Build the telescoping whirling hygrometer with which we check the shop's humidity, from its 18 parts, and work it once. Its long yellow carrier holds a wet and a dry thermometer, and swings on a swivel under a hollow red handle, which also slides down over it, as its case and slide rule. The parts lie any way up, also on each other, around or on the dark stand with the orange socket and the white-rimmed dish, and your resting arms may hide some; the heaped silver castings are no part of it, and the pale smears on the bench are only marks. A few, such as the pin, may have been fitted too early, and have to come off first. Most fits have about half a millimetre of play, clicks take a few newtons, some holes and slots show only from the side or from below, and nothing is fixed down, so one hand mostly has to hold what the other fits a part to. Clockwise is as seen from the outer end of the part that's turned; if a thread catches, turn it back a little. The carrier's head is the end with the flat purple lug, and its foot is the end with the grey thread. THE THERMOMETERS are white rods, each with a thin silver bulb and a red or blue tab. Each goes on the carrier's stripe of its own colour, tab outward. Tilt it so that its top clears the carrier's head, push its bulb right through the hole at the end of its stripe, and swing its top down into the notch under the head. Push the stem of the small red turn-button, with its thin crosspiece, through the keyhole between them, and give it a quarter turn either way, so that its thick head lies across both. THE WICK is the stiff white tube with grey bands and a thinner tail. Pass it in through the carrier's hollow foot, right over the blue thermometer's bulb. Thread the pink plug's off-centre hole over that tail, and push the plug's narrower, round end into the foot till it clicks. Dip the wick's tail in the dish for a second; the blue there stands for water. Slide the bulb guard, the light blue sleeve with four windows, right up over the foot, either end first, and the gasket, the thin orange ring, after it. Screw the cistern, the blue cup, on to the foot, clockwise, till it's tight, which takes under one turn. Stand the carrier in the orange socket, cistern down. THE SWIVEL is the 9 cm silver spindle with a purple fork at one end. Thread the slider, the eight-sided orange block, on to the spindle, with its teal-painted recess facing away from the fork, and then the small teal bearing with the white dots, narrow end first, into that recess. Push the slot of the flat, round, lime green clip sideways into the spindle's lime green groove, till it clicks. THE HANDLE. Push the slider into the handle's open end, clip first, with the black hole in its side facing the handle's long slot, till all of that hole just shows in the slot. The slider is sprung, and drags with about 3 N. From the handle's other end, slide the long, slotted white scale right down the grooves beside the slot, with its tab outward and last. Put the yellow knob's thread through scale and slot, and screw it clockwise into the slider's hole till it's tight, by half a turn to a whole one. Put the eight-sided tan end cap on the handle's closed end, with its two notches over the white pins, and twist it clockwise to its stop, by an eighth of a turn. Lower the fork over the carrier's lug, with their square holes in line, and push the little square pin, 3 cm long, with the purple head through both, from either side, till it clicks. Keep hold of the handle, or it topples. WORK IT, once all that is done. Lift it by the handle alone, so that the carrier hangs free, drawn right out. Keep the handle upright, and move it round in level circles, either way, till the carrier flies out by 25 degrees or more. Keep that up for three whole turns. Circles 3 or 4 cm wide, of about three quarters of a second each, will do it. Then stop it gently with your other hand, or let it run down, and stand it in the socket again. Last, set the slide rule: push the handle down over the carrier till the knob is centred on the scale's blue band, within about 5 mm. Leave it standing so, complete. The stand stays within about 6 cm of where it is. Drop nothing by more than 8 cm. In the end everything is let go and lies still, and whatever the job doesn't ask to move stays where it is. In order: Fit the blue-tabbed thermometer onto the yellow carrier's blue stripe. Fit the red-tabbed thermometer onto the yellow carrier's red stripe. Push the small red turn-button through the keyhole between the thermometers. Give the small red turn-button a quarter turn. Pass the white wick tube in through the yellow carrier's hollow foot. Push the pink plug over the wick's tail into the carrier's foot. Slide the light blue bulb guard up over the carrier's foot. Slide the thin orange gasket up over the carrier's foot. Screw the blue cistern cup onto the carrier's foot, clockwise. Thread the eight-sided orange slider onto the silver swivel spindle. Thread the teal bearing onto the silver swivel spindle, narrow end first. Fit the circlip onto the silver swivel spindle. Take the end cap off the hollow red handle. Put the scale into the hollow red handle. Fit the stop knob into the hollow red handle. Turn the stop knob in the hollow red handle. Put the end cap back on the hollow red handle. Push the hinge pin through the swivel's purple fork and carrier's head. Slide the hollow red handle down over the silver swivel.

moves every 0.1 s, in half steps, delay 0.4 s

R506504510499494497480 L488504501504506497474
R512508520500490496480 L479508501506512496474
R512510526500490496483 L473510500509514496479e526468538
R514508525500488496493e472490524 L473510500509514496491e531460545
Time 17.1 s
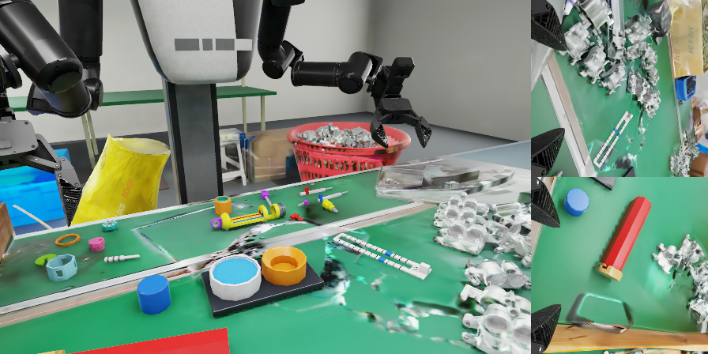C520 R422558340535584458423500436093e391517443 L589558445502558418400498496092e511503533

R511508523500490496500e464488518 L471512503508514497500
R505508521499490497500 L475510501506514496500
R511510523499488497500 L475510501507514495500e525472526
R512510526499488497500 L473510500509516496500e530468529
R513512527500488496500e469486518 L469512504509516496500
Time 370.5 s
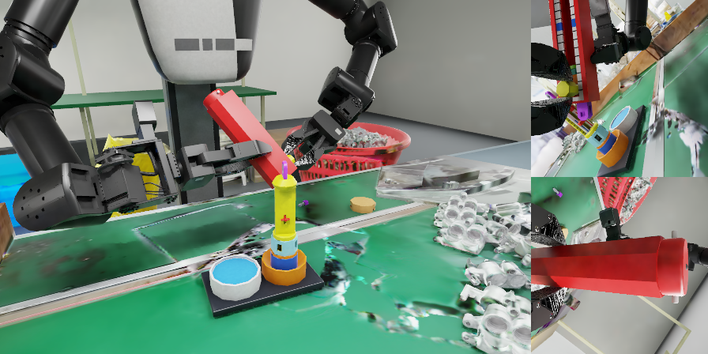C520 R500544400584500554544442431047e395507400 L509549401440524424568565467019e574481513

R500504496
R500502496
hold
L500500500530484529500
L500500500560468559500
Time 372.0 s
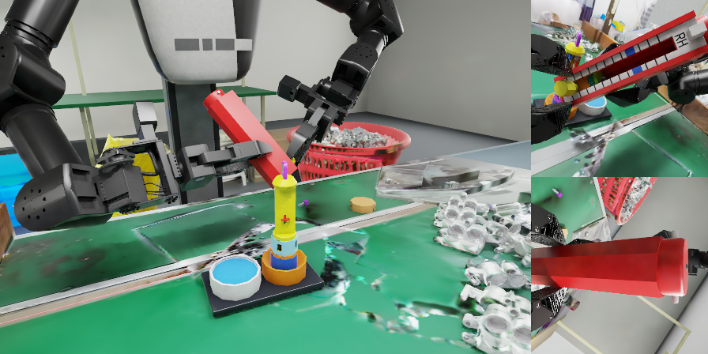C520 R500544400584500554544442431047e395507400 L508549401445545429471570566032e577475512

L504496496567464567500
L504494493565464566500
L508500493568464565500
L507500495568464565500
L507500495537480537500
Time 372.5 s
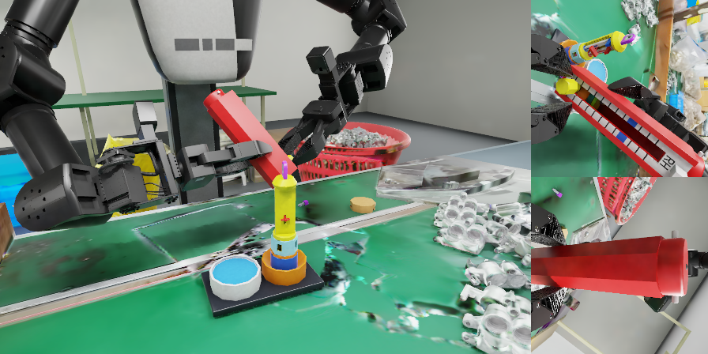C520 R500544400584500554544442431047e395507400 L508549402438550440429496570032e578475511

L507502495508494506500
hold
hold
hold
hold
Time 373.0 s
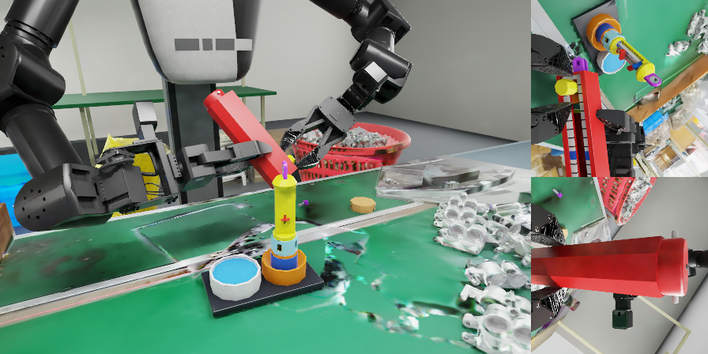C520 R500544400584500554544442431047e395507400 L509549401429546446432435534032e577479508

L502502501503492508500
L502502501503482517500
L504508506504480518500
L503510508506480519500
L506508505505480516500
L505508507505480516500
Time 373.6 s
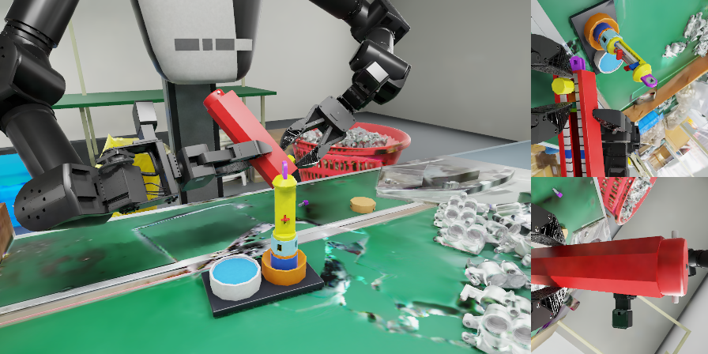C520 R500544400584500554544442431047e395507400 L509548400430541442434430529032e576479509

L501506507504488511495
L500506504501496503495
hold
hold
hold
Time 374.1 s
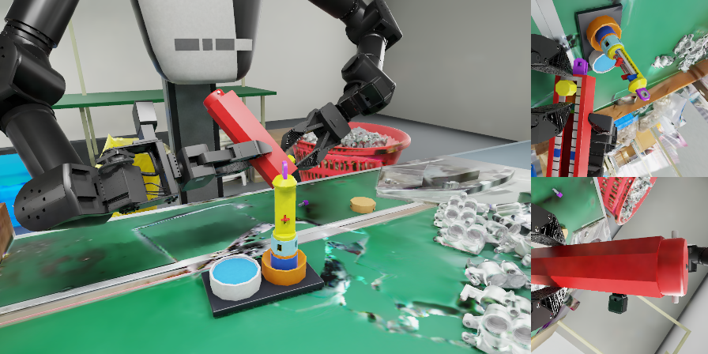C520 R500544400584500554544442431047e395507400 L509549402435534432441421517031e575480513

hold
hold
L500502500500500500480
L500500500500500500480
L500500500500500500486
L500500500500500500489
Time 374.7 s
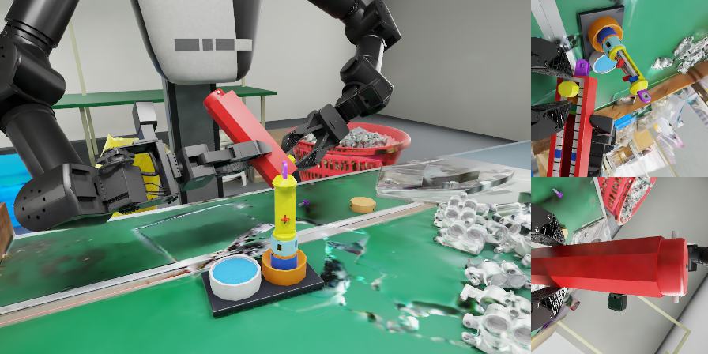C520 R500544400584500554544442431047e395507400 L510549401435534432441421517027e574480514

L500500500500500500489
L500500500500500500489
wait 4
L498500499
L497500501
L497500501489504490490
L497500501479510478490
L497500501478512478490
L499500502478512478490
L499502502478512478490
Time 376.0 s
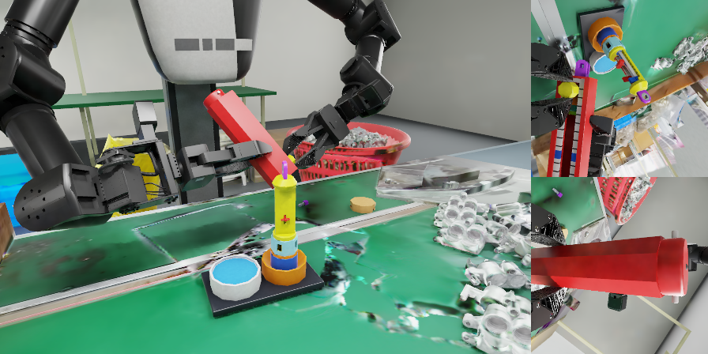C520 R500544400584500554544442431047e395507400 L510549401435534432440422518019e574480514

L497502501478512478490
L499502502478510478490
L499502502478510478490
L500500500500500500490
L500500500500500500490
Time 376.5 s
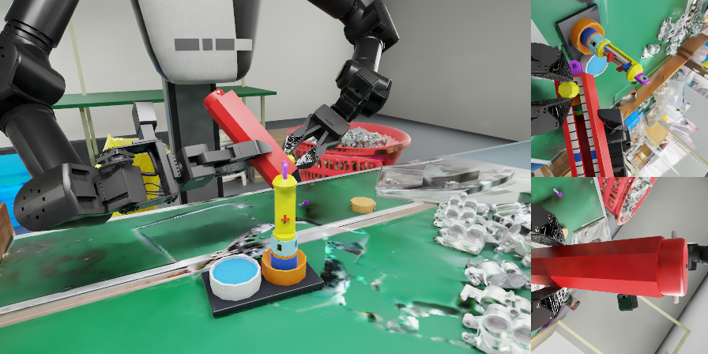C520 R500544400584500554544442431047e395507400 L510549401435533432428445542019e574480515

L500498500495504493490
hold
hold
hold
L500500500500500500514
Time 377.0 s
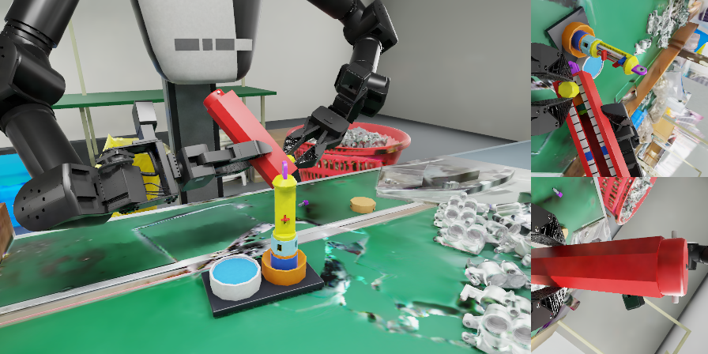C520 R500544400584500554544442431047e395507400 L510549401435533431425455549019e573480515

L500500500500500500509
L500500500500500500507
hold
hold
hold
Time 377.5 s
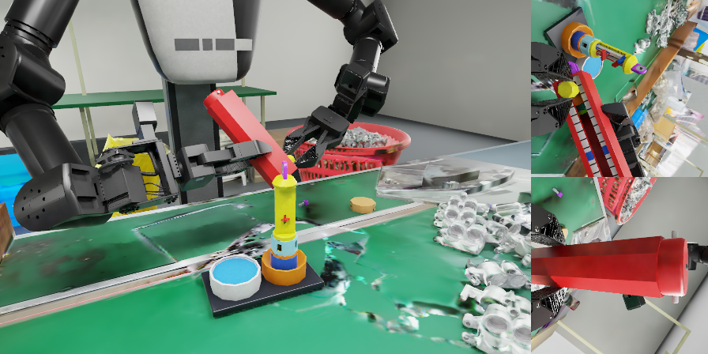C520 R500544400584500554544442431047e395507400 L510549401435533431425456549024e574480515

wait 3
L509496509
L516492517
L532502525507504495500
L544514529512508490500
L550534516518512482519
L549552505524516479519
L549548496524516479514
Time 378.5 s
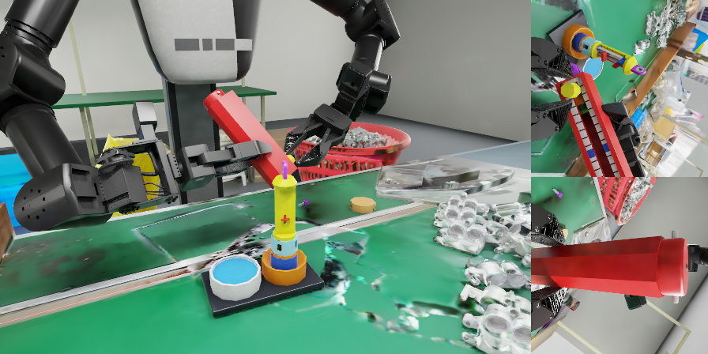C520 R500544400584500554544442431047e395507400 L513549404435535432425455549028e575477514

L548548493523514476506
L545546500522512475517
L546544503520512474516
L546542512520512474512
L545538514520512474505
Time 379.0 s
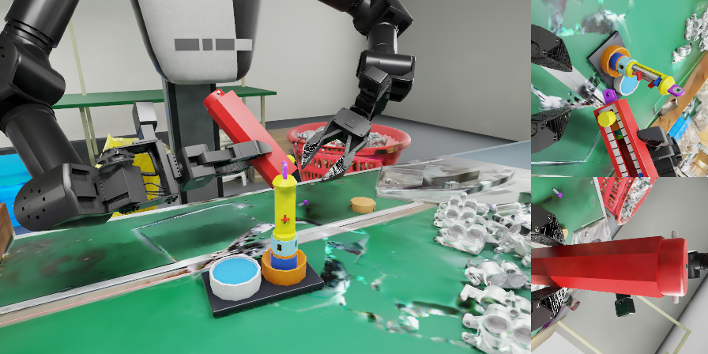C520 R500544400584500554544442431047e395507400 L525561408436560452424459550046e579474509

L545536522519510471513
L544532524517510471512
L541528534515512470509
L537524537515512470500
L539522542515512470500
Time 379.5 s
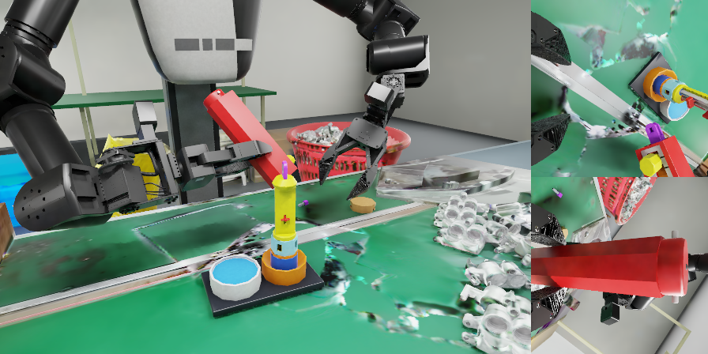C520 R500544400584500554544442431047e395507400 L537572412449581470420468551063e580477502

L537518541513514471500
L519510525506508483500
L514506525507508486500
L527508531508510479500
L520508530507510481500
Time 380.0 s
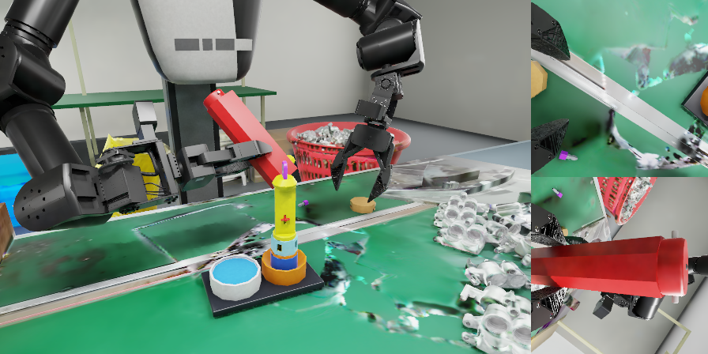C520 R500544400584500554544442431047e395507400 L551580423475596489419486557073e580478498

L509506518504506491500
L509504513504504493500
L514504516503504490500
L512504517503506490500
L508504515504504493500
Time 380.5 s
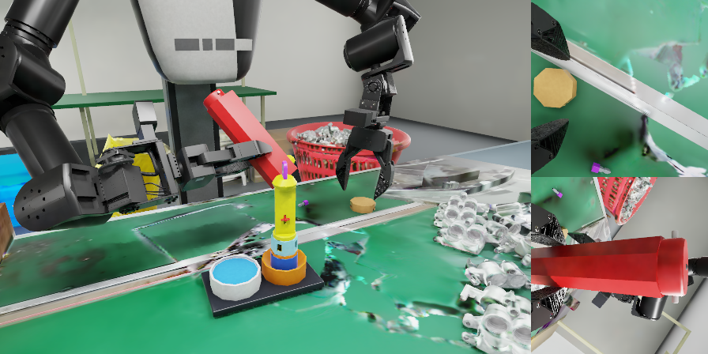C520 R500544400584500554544442431047e395507400 L555582430488599495421493561073e581478496

L505502512504504493500
L505502507503504495500
L502502505502502496500
L503502508502502496500
L503502508500504496500
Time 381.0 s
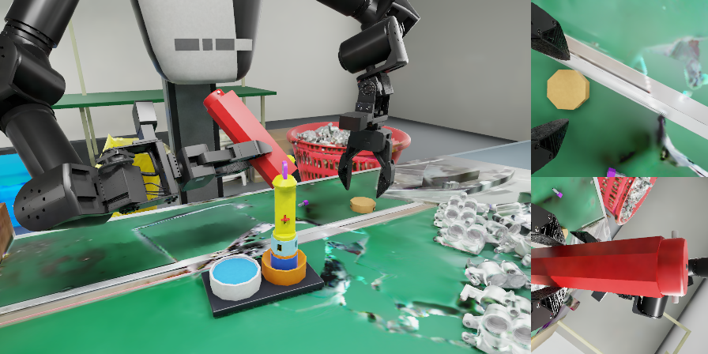C520 R500544400584500554544442431047e395507400 L559583433496600499423498564073e581477496

L500502504
hold
Le504496493
Le504496493
hold
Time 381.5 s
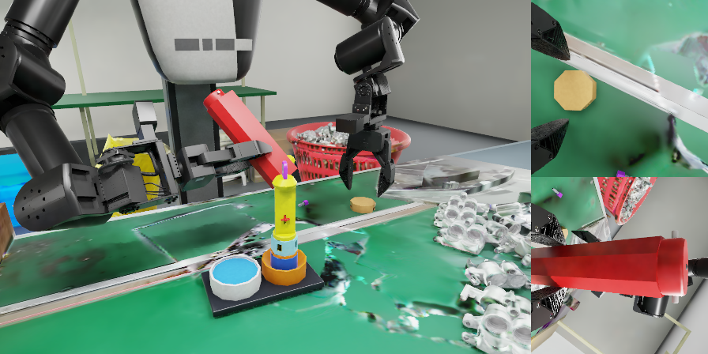C520 R500544400584500554544442431047e395507400 L560583435500600499425500566073e581477496

hold
hold
hold
hold
hold
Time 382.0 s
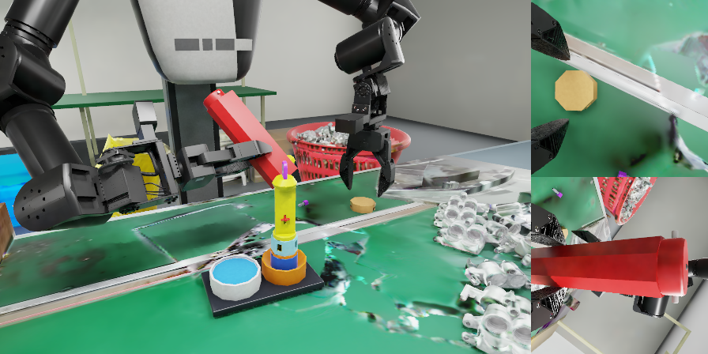C520 R500544400584500554544442431047e395507400 L560583435500600499425500566073e581477495

hold
L502514501
L502524501
L498526504503498499500
L495520502
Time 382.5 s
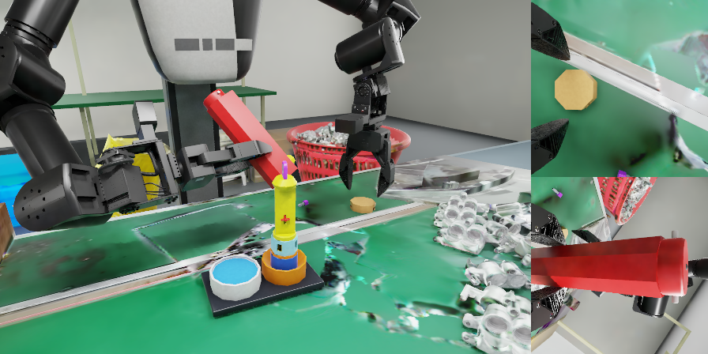C520 R500544400584500554544442431047e395507400 L560583435500600500425500566073e581477495

L496516500
L496514500
L496514500
L496514500
L497514501
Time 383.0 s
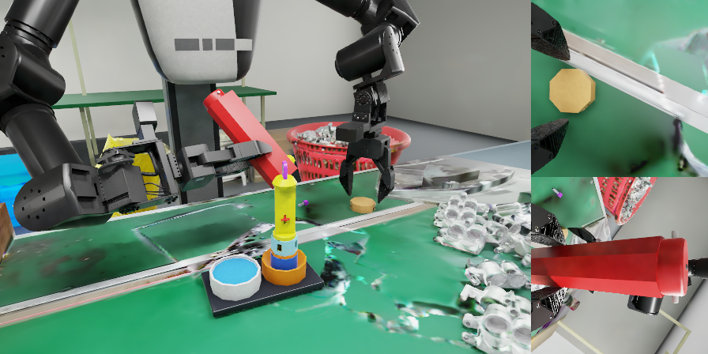C520 R500544400584500554544442431047e395507400 L561588435500600500424500565073e580479494

L496512500
L496508500
L496504500499502502492
L496502500499502502492e503494495
L498502504500500500494
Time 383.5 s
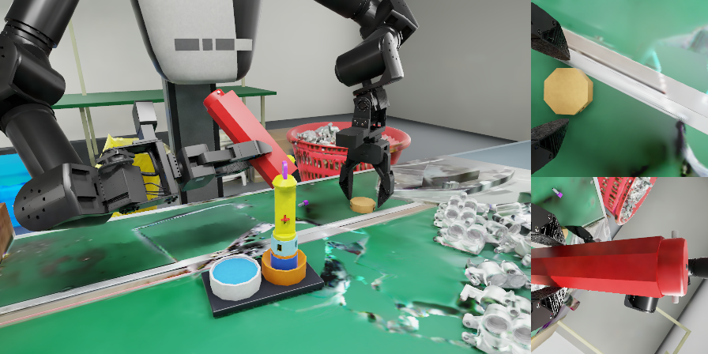C520 R500544400584500554544442431047e395507400 L561591435500600500424500565073e580480494

hold
hold
hold
hold
L498500499500500500476
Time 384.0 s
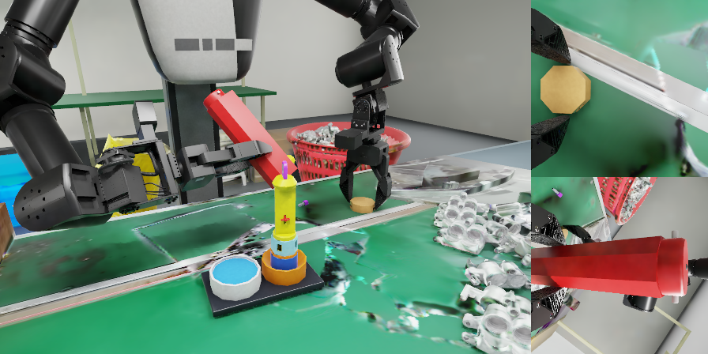C520 R500544400584500554544442431047e395507400 L560591435500600500424500565066e580480493

L500500500500500500476
L500500500500500500482
L500500500500500500485
L500500500500500500485
L500500500500500500485
